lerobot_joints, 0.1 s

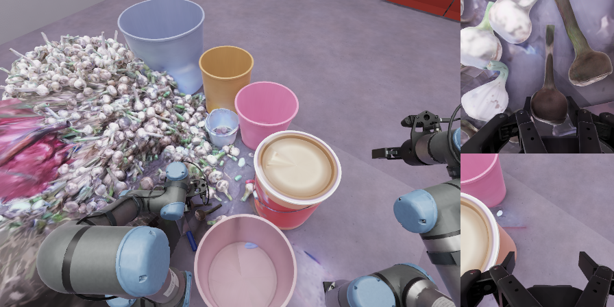R joints -72 -54 -111 -76 82 14, 375 -440 436, 50 0 -87, 2 -100 1, 87. L joints -90 -91 -140 -39 90 78, 357 253 30, 0 0 -100, -98 -21 0, 51. Camera -84 38 1083, 57 3 -82, 4 -100 -1
{"right_j1.pos": -72.4, "right_j2.pos": -53.7, "right_j3.pos": -111.3, "right_j4.pos": -76.3, "right_j5.pos": 81.6, "right_j6.pos": 13.8, "right_grip.pos": 100, "left_j1.pos": -89.6, "left_j2.pos": -91.2, "left_j3.pos": -139.6, "left_j4.pos": -39.0, "left_j5.pos": 90.0, "left_j6.pos": 77.8, "left_grip.pos": 58}

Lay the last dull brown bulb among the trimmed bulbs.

{"right_j1.pos": -72.4, "right_j2.pos": -53.7, "right_j3.pos": -111.3, "right_j4.pos": -76.3, "right_j5.pos": 81.6, "right_j6.pos": 13.8, "right_grip.pos": 100, "left_j1.pos": -89.6, "left_j2.pos": -92.1, "left_j3.pos": -140.0, "left_j4.pos": -37.9, "left_j5.pos": 90.0, "left_j6.pos": 77.7, "left_grip.pos": 19}
